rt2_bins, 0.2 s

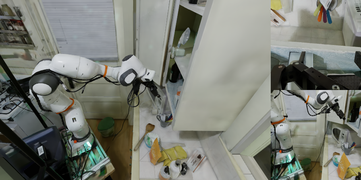R 533 -228 430, 50 -33 -80, 52 85 -3, 88. Camera -10 -688 1025, 46 62 -63, 80 -60 0

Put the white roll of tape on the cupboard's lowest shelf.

0 132 136 114 130 131 128 0
